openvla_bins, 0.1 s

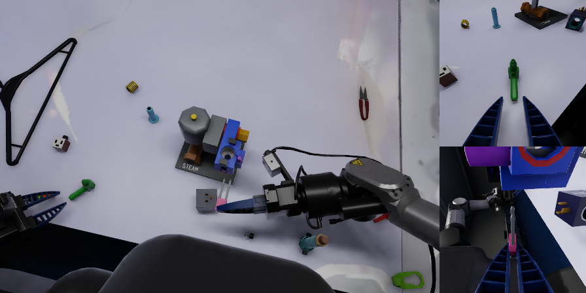R 8 133 629, -99 14 7, 12 39 91, 9. L -402 135 744, 69 -32 65, 61 73 -29, 30. Camera 776, 0 -37 -93

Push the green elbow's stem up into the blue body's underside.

126 129 133 129 124 130 0 128 128 128 128 128 128 76
